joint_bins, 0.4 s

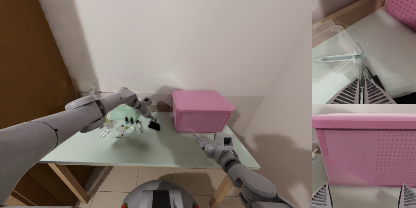R joints -114 0 5 -147 3 -34 3, 331 -256 118, 94 0 -34, 0 -100 0, 118. L joints 3 15 67 -39 -39 42 -30, 614 62 21, 43 -38 -82, -67 -74 0, 5. Base. Camera -119 25 597, 86 0 -50, 0 -100 0

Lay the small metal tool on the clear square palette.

128 128 128 128 128 128 128 251 128 148 121 87 121 152 137 0 128 128 128
